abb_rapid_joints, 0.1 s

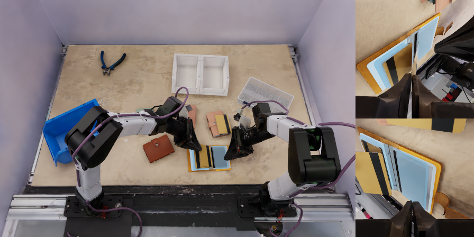R joints 3 89 40 -39 -42 1, 181 -180 33, -3 66 -75, 2 -75 -66, 0. L joints -44 108 59 -5 36 -57, 209 -67 53, -7 -75 -66, 6 -66 75, 1. Camera -162 10 959, 48 0 -88, 0 -100 0
T_ROB_R: MoveAbsJ [2.9,89.3,39.6,-39.5,-41.7,1.2], vmax, fine, tool0;
T_ROB_R: g_MoveTo 0.0;
T_ROB_L: MoveAbsJ [-43.5,108.5,59.3,-5.0,35.5,-56.7], vmax, fine, tool0;
T_ROB_L: g_MoveTo 1.0;

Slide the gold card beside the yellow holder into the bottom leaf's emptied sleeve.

T_ROB_R: MoveAbsJ [2.4,90.7,38.8,-37.8,-41.6,0.7], vmax, fine, tool0;
T_ROB_L: MoveAbsJ [-43.7,109.3,59.8,-4.7,35.5,-56.7], vmax, fine, tool0;
T_ROB_L: g_MoveTo 0.0;
